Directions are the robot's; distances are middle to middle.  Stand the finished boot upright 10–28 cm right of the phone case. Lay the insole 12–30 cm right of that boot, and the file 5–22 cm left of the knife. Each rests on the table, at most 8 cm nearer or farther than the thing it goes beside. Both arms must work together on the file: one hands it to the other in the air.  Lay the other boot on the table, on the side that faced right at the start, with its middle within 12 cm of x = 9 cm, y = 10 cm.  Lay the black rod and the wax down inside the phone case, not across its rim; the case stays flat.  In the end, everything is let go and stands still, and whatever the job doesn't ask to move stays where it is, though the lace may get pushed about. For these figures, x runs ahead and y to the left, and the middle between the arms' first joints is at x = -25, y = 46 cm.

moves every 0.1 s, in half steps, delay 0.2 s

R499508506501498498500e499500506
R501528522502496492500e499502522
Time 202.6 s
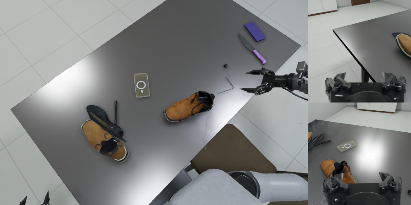C567 R597708367427559534543500590088e655694257 L373744249482558579597500523089e443702120

R504558544504492482500e497506545
R501582563507486475500e494508564
R499604577510482469500e490506582
R498620585510476460500e482504595
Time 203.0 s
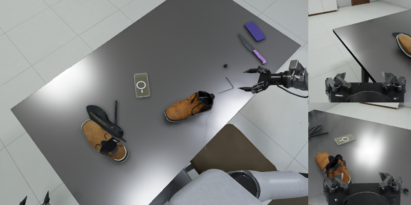C567 R597719375433567532536492593088e654694265 L373744249482558579597500523089e443702120

R499626588511468452500e474502607
R498624590511462448500e464496614
R503618588511458443500e455490614
R508604586513452440500e446486610
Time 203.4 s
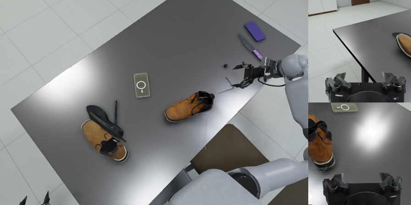C567 R597746393453585526507475596088e649694285 L373744249482558579597500523089e443702120

R516582583512448437500e440480604
R522560581507450437500e434476597
R523538577507452439500e430472587
R527510575508454442500e435468571
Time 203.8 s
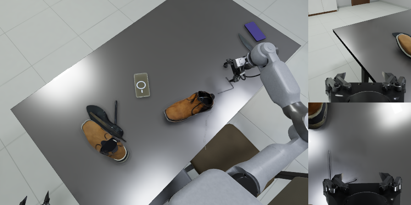C567 R600764411488597522458475587088e637690307 L373744249482558579597500523089e443702120

R528490566505460447500e440470558
R525482556503468457500e447474546
R518480542502478468500e461480532
R512486526502490481500e476488518
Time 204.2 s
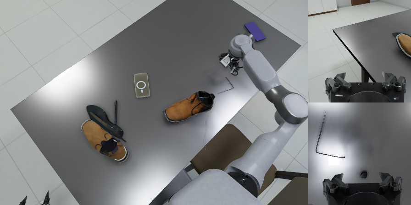C567 R605764425518595527427495568088e625685320 L373744249482558579597500523089e443702120

R504494511501496494500e490496506
R505498503
hold
hold
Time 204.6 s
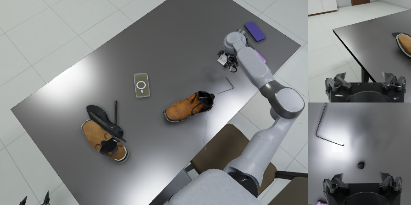C567 R607762428524593528424500565088e621683323 L373744249482558579597500523089e443702120

hold
R504510506500500500485
R505520509500500500485
R507534512500500500465
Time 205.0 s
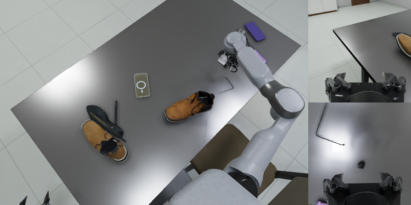C567 R607762428524593529424500565084e621683323 L373744249482558579597500523089e443702120

R509544513498500499472
R512552508499500497476
R506554505501500498488
R504534500498502499494
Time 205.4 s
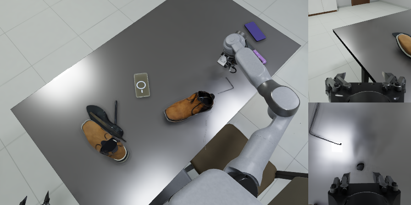C567 R608770431524593529423500564047e619684325 L373744249482558579597500523089e443702120

R503516499
R500512500
R501510498500500500460
R500504500500500500460
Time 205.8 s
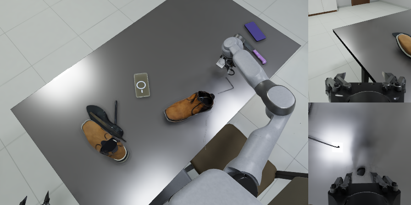C567 R609775431524593528424500565041e618685326 L373744249482558579597500523089e443702120

R498502499500498500472
R500502500500500500481
R501502498500500500481
R501502498500500500481
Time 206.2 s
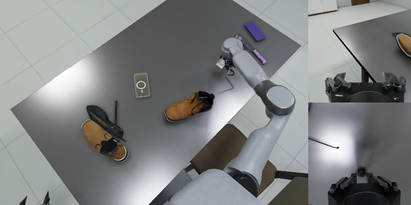C567 R608776431524593529424500565020e618685326 L373744249482558579597500523089e443702120

R501464498
R501426498
R496442505
R493480506
hold
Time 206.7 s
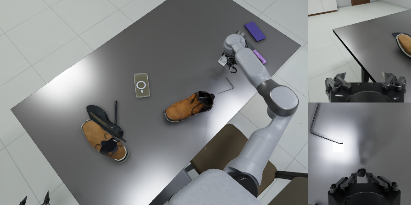C567 R609767431524593529424500565020e619684325 L373744249482558579597500523089e443702120

hold
R477496502500498500490e490496506
R409490510502490501490e469490519
R314480514504480502490e438480537
R234474501505470504490e409470548
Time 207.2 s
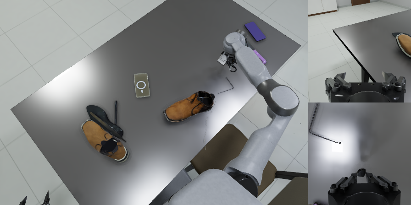C567 R603766432524593529423500564020e614682327 L373744249482558579597500523089e443702120

R191474472505464504490e389462547
R181480432502462501490e376458543
R189488391498462499490e365458534
R220496362499464497490e367458519
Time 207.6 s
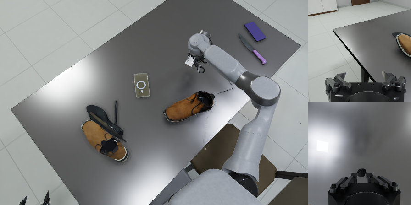C567 R542761427514592536411496545020e595676335 L373744249482558579597500523089e443702120

R271504348498468495490e378462506
R324510353496472494490e394468499
R381512382498478495490e419476493
R437508426500488496490e452484495
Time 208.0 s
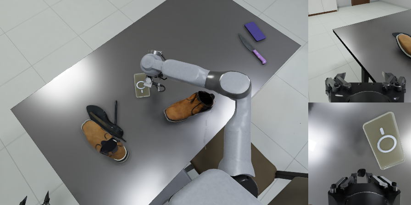C567 R492762397507593537403498523020e571669338 L373744249482558579597500523089e443702120

R478504472e481494498
R497500496
hold
hold
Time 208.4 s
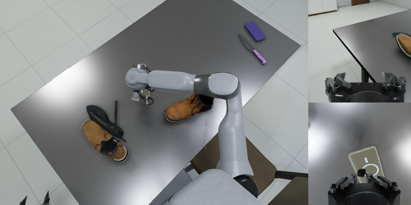C567 R484763388507593537402500518020e563666338 L373744249482558579597500523089e443702120

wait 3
R498510499
R496520498
R495536497
R496544498e482504500
R498544499e483502499
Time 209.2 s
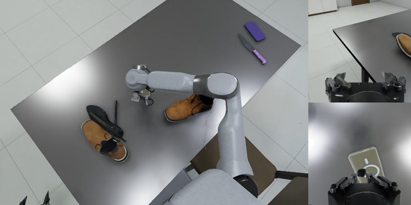C567 R484766388507593537402500518020e561667338 L373744249482558579597500523089e443702120

R500536500
R498526499
R499520497
R497508501500498500514
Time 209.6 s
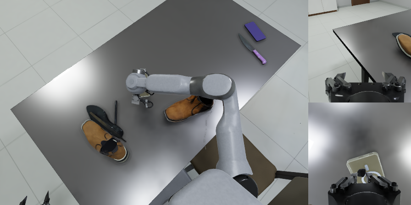C567 R484774388507593537402500518020e559668338 L373744249482558579597500523089e443702120

R498504499500498500512
R498502499500500500509
hold
hold
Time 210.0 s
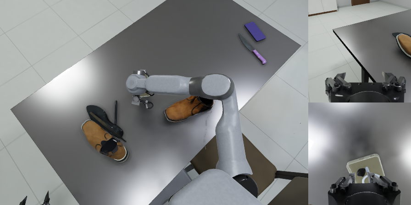C567 R484774388507593537402500518030e559669338 L373744249482558579597500523089e443702120

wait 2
R500466500
R500430500
R495442502
R496480500e501482494
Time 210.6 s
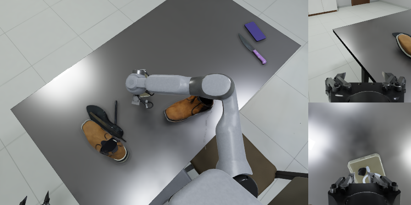C567 R484769388508593537402501518031e559667338 L373744249482558579597500523089e443702120

Re497490496
hold
hold
hold
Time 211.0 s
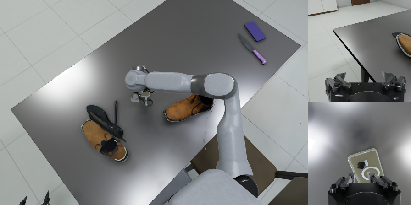C567 R484766388508593537402501518031e558664337 L373744249482558579597500523089e443702120

hold
R473494487499496502500e486498498
R412484448496486500500e444500491
R344474394490476502500e399506484
R317474354486470502500e378512473
R341480354487472500500e389514468
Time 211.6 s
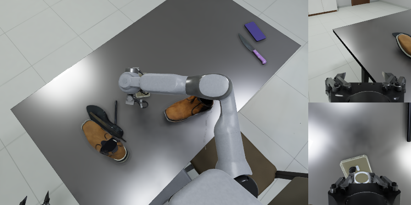C567 R467763376504594534400501509031e549665335 L373744249482558579597500523089e443702120

R398488397490484502500e428512475
R461496460495496502500e474506490
hold
R503502504
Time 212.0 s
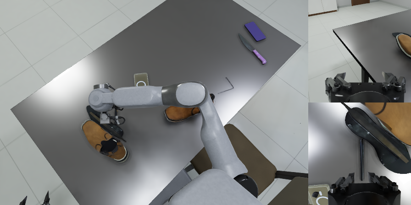C567 R444760354498596528400500495031e533666330 L373744249482558579597500523089e443702120

hold
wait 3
R501514498
R499526497
R498542495501498498500
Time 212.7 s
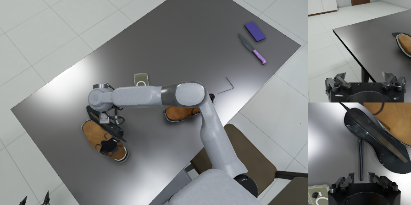C567 R444761355499596527400500495031e532667330 L373744249482558579597500523089e443702120

R495552491
R495556491
R499554497e489516499
R498536499e494508499
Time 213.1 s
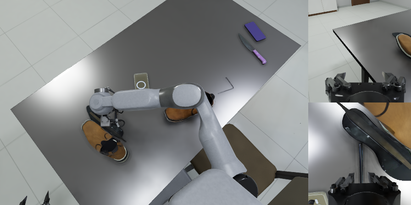C567 R444771353499596527400501495031e531671330 L373744249482558579597500523089e443702120

R498520499
R497506501501498503470
R497502501502498501470
R500500500500500500481
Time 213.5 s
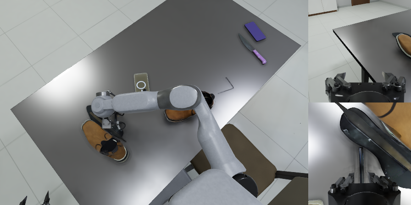C567 R443776353499596527400500494019e530673330 L373744249482558579597500523089e443702120

R500500500500500500492
R500500500500500500492
R500500500500500500492
R500462500
R500424500
R492438503
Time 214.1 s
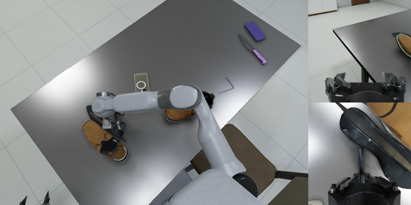C567 R444775353500596527400502494010e530672330 L373744249482558579597500523089e443702120

R495478502
hold
hold
R519502526501504498492e510494502
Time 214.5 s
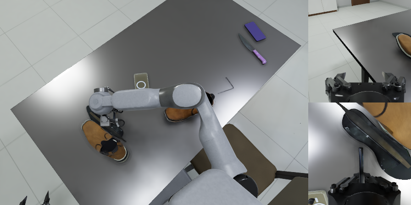C567 R443766354499596528400500494010e533667330 L373744249482558579597500523089e443702120

R564500594501514498492e533480509
R620490672503526499492e564466515
R658476709503534499492e577460514
R655472683502532501492e568466510
R607474621503522504492e547476504
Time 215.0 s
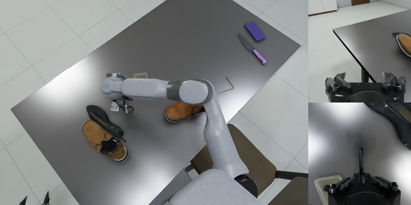C567 R465766381504596526400502509010e540663332 L373744249482558579597500523089e443702120

R544486552503510504492e522488501
R503494508
R496498498
hold
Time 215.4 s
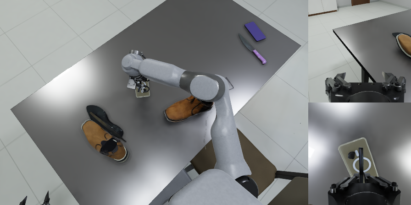C567 R478763396506596527402500519010e548660333 L373744249482558579597500523089e443702120

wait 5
R500510500
R500522500
R503538499
R503548499
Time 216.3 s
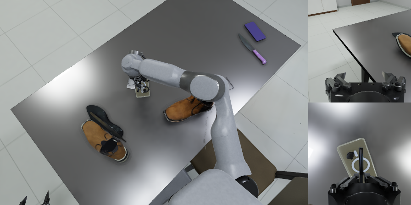C567 R478764396505596527402499519010e548660333 L373744249482558579597500523089e443702120

R501546498
R501540498
R502526501
R502516501
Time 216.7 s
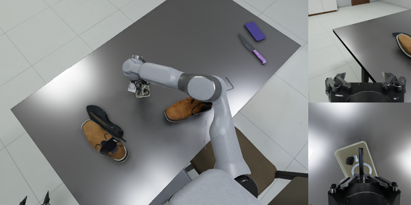C567 R478773396505596527402500519010e547664334 L373744249482558579597500523089e443702120

R499508502501500498514
R499504502501500498511
R502502501501500498508
R504502502
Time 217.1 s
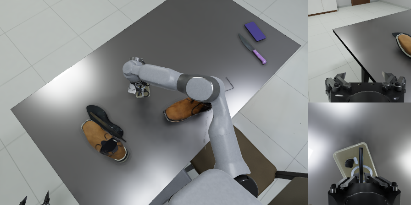C567 R478775396505596527402500519019e546665334 L373744249482558579597500523089e443702120

R504502502
hold
hold
R501492498
